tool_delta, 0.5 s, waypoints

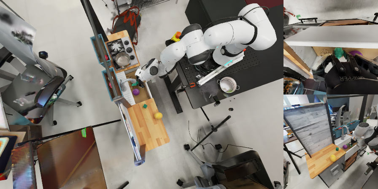R -35 1300 376, -37 93 0, 30 12 -95, 41. Camera 1244, 0 98 20, 100 0 0

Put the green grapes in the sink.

R498501507500501499521
